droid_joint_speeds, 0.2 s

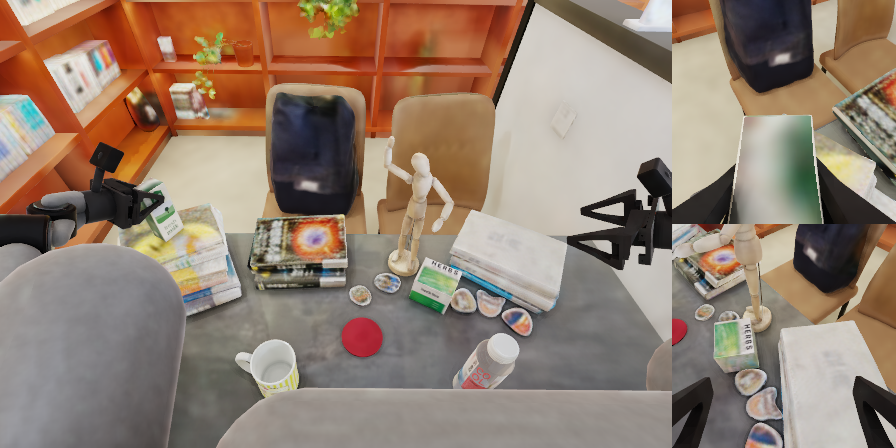R joints 30 55 49 -121 35 25 -71, 457 -360 268, 55 67 -50, 77 -64 0, 89. L joints 3 43 26 -93 19 22 -58, 577 439 218, 76 -44 -47, -50 -87 0, 38. Torso joints 699. Base. Camera 65 60 674, 69 0 -72, 1 -100 1

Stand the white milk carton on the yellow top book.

[0.00, 0.00, 0.00, 0.00, 0.00, 0.00, 0.00, 0.01, -0.02, 0.00, 0.00, 0.00, 0.00, -0.01, 0.00, 0.27, 0.000, 0.000, 0.000, 0.00]
